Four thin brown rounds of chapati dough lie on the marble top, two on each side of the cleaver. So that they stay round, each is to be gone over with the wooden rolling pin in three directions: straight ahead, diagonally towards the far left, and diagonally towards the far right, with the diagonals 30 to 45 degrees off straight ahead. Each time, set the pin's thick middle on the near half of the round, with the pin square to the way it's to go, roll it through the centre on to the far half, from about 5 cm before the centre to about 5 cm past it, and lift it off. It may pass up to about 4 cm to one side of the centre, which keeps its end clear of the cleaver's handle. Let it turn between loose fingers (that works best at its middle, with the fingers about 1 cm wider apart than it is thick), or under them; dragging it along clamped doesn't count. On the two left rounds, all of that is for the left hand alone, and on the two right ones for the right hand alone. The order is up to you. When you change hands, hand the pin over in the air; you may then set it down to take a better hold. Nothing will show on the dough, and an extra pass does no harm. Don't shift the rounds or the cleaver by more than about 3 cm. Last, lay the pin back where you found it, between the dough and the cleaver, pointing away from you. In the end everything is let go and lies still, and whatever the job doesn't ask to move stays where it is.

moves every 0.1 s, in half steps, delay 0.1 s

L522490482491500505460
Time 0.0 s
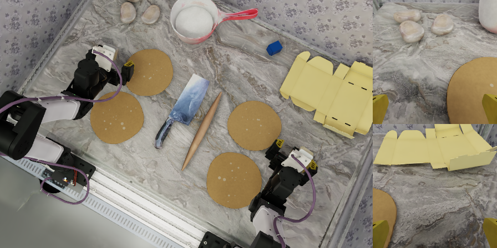C577 R585749284555544571581495442093 L441751364534547582592502460093

L544480463481500508460
L557464453477500510472
L561450459477496510492
L550462456473490512500
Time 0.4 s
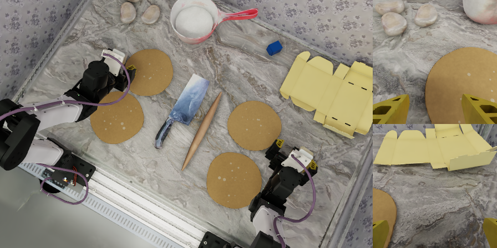C577 R585749284555544571581495442093 L451748357536556575589503455047

L544480448468488515500
L540488442465488518500
L540484442466486517500
L540484445469486517500
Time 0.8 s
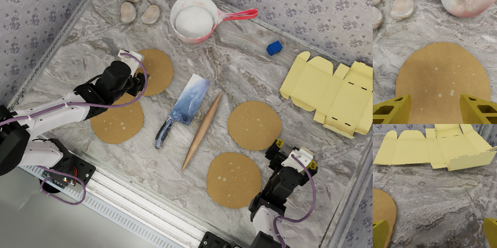C577 R585749284555544571581495442093 L461745349533567566589502454047

L542496444467488520500
L539508441464488523500
L539506441466488524500
L540504440467488522500
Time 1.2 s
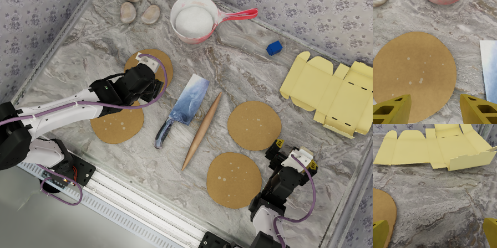C577 R585749284555544571581495442093 L472743340528579555589500454047

L541502438468488521500
L538504438468490521500
L538506436467490522500
L542508434466492521500
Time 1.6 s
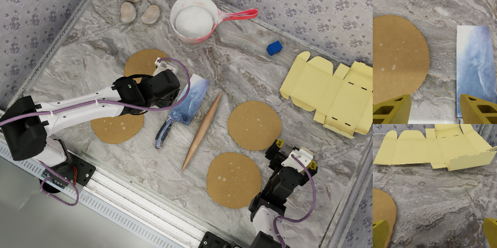C577 R585749284555544571581495442093 L482743332521587544589501455047

L542508431466494521500
L541512428463494522500
L541514425461494523500
L540516427463494524500
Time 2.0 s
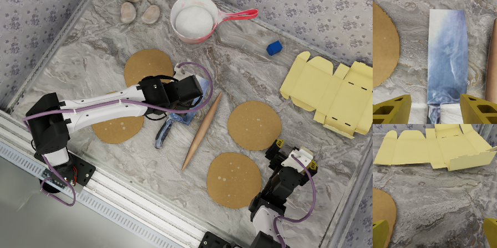C577 R585749284555544571581495442093 L495743322516594529589499455047

L538520423463496524500
L532522424462496526500
L527522427465496526500
L510518442471496523500
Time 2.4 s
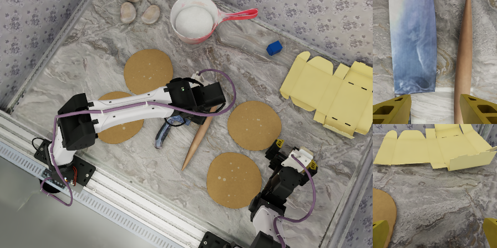C577 R585749284555544571581495442093 L507746313510598514589497455047

L497522449476496521500
L491524457480496520500
L496526463484496518500
L498526468488498516500
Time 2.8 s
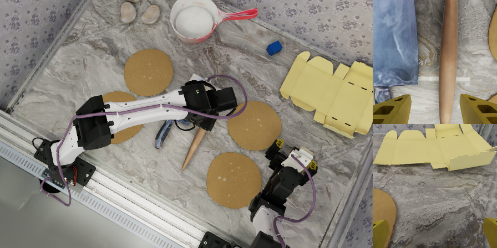C577 R585749284555544571581495442093 L510748309506600507590498456047

L495522471489498514500
L493516474489498514500
L493514477490498513500
L494514478490498513500
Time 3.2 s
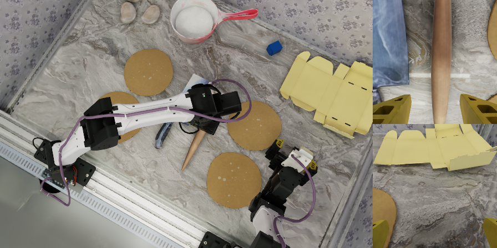C577 R585749284555544571581495442093 L512751306504600504590498455047

L493516477490498513500
L493516477492498514500
L488512480493498512500
L484508482493498512500
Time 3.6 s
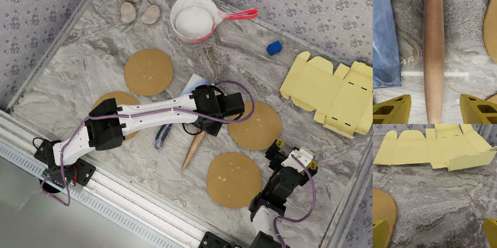C577 R585749284555544571581495442093 L514753305503600502590498455047

L481504485493498512500
L480506487494498513500
L481504488496498512500
L481506488496498512500
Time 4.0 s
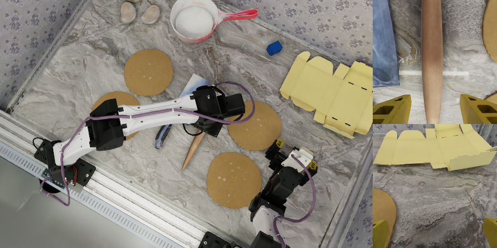C577 R585749284555544571581495442093 L514753304503600502590498456047

L483506489495498509500
L486504492497498508500
L491502495
L495500496
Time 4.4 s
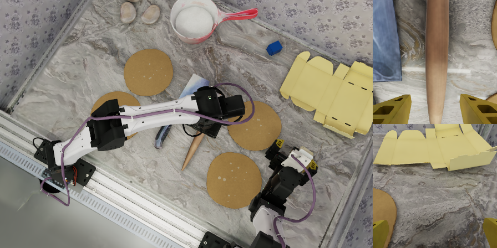C577 R585749284555544571581495442093 L512754303499600500590501456047

L498500499
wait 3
L504516501500502500500
L506530499500504500500
L507540498
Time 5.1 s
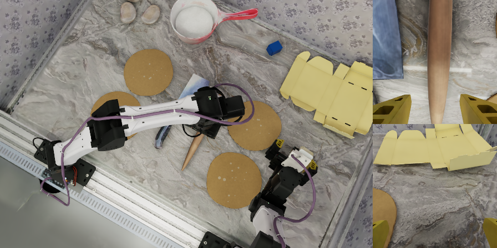C577 R585749284555544571581495442093 L511754303497600499590502457047

L507536498
L506536499
L507536501
L509536502
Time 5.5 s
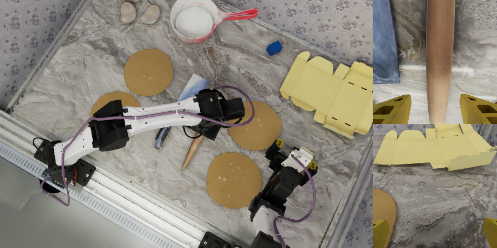C577 R585749284555544571581495442093 L511758302496600499590503456047

L509534502501504496500
L509534502501504496500
L506536502
L507530501
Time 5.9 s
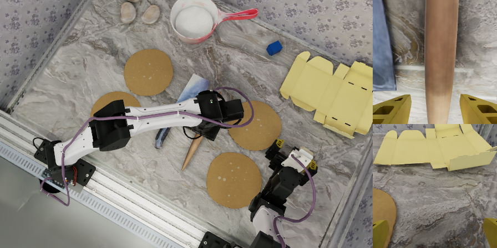C577 R585749284555544571581495442093 L511761302496600499590503456047

L507526501
L507520501
L506518502
L504518501
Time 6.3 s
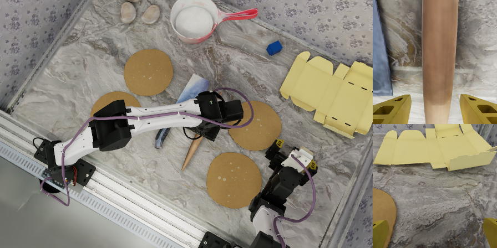C577 R585749284555544571581495442093 L511762302497600499590502456047

L504518501
L503514500
L504508501
hold
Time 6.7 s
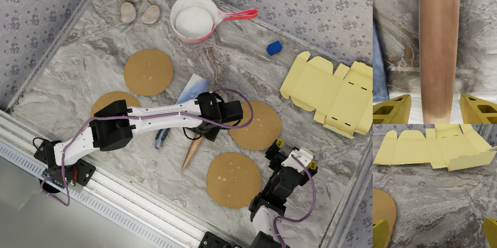C577 R585749284555544571581495442093 L512764302498600499590502456047

hold
hold
hold
hold
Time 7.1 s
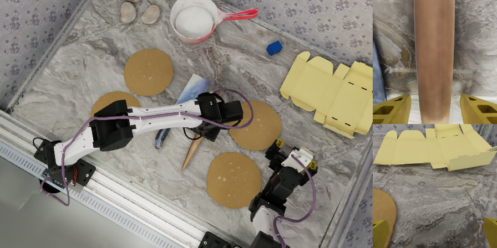C577 R585749284555544571581495442093 L512764302498600500589501455047

L498500499500500500474
L498500499500500500474
L497500500500500500486
L497498500500500500494
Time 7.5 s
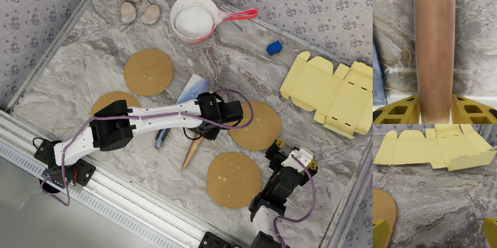C577 R585749284555544571581495442093 L512764302498600500589501455028

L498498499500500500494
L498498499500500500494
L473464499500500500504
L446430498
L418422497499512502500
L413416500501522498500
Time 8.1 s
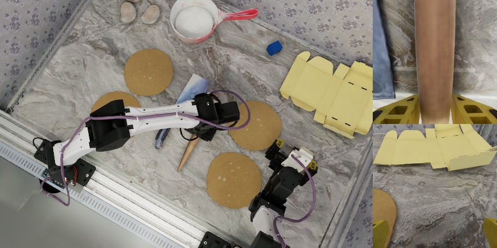C577 R585749284555544571581495442093 L507764301496600499589503454028

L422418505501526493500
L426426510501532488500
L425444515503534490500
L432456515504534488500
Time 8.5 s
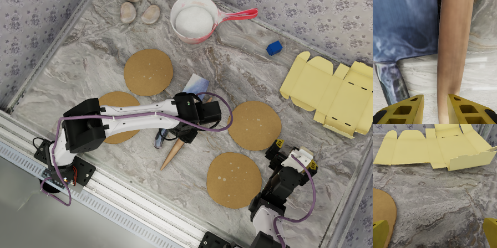C577 R585749284555544571581495442093 L492757299493600497581504442022

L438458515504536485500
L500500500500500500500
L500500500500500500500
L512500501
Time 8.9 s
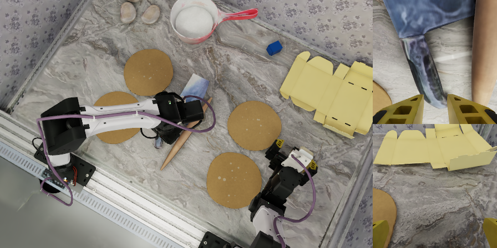C577 R585749284555544571581495442093 L483757299491600497574505433022

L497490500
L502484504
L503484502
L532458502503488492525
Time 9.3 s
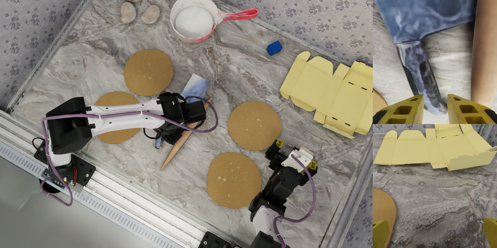C577 R585749284555544571581495442093 L482758299490599497574505433022

L558434500506480487525
L571438500506478487514
L557462499505480491500
L525494497500482503500
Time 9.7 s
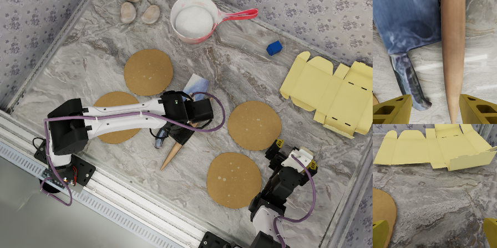C577 R585749284555544571581495442093 L492751299500600499577500437046

L512504497499484507500
L517496501500486503500
L522488502503488500500
L522488502503490500500
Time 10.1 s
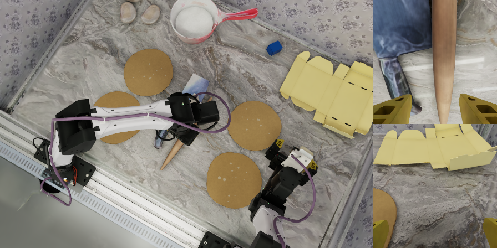C577 R585749284555544571581495442093 L495752298499600499581500441046

L522490502503490500500
L517492501502490501500
L512490501502492501500
L506490502502494501500
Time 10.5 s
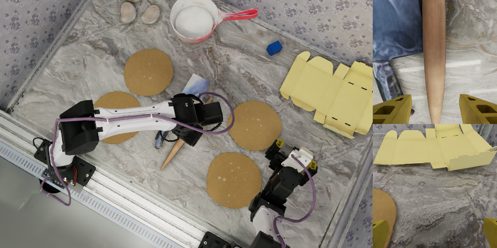C577 R585749284555544571581495442093 L498753298501600499582499443046

L503490502502494501500
L502490504500494503500
L502490504
L502490504
L500492503
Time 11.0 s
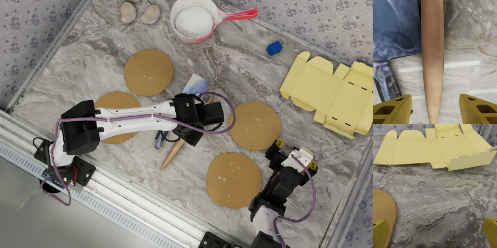C577 R585749284555544571581495442093 L499752298501600499583499444046

L498494503
L496498502
hold
hold
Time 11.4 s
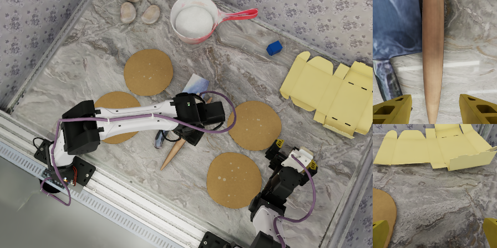C577 R585749284555544571581495442093 L499751298500600499583500445046

hold
hold
L506506512502504501500
L510510523502506501500
L510524520502506501500
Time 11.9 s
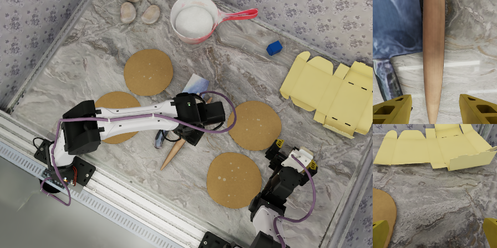C577 R585749284555544571581495442093 L499752298499600499583500445046

L502536517502506501500
L500542513
L501544511
L501546511
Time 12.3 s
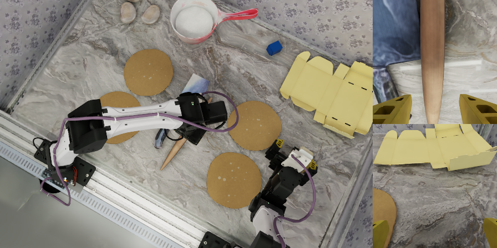C577 R585749284555544571581495442093 L499756299497600499583502444046

L504536511
L506530512504504495500
L506528512504504495500
L503532510
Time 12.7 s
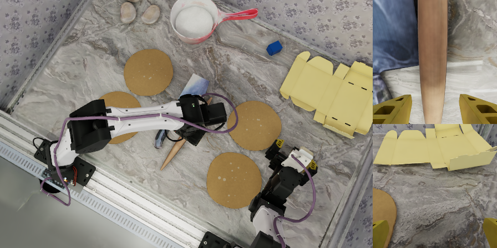C577 R585749284555544571581495442093 L499759299497600499583502444046

L503534510
L501536511
L503530510
L503522510
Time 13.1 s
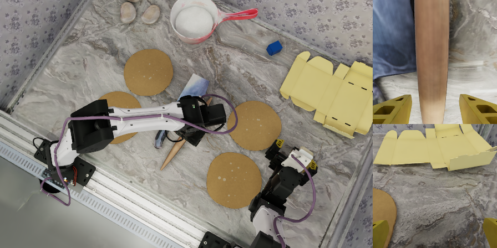C577 R585749284555544571581495442093 L499762299497600499583502444046

L503518510
L501516511
L500516510
L500516510
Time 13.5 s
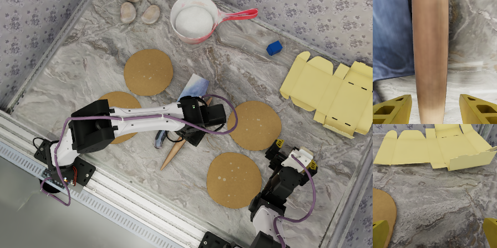C577 R585749284555544571581495442093 L500762299498600499583501444046

L498512509
L502506507
L502502504
hold
